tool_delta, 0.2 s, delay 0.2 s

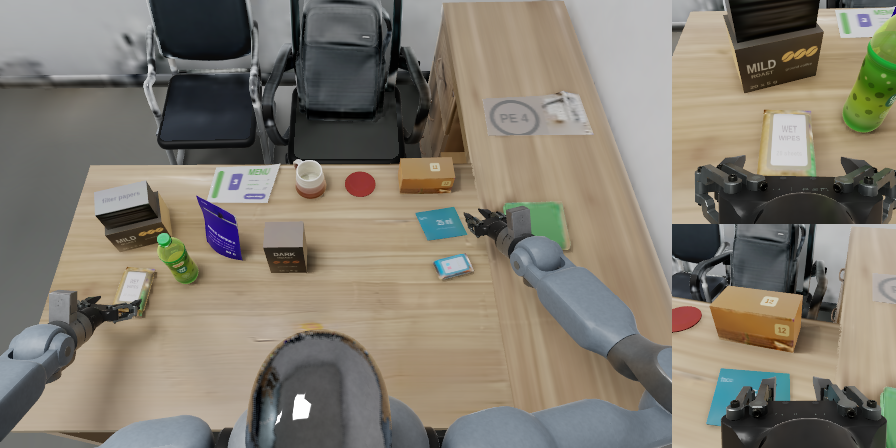R 352 1106 669, -21 62 76, 96 0 27, 40. L -543 1116 435, 5 77 64, 100 0 -8, 103. Camera 1197, -1 87 50, 100 1 0

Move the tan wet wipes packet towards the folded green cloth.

R502502499500500500501 L500500500500500500501
